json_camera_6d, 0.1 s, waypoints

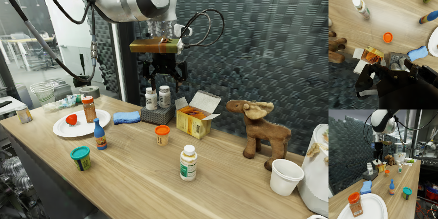R 5 -63 593, 5 88 47, -93 -12 33, 79. Camera 373, -2 -89 -45
{"arm": {"position": [0.005, -0.063, 0.593], "rotation": [-0.352, 0.453, -0.819, -0.934, -0.122, 0.334], "gripper": 0.079}}

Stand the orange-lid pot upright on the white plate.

{"arm": {"position": [-0.006, 0.038, 0.559], "rotation": [0.093, 0.443, -0.892, -0.995, 0.059, -0.074], "gripper": 0.078}}
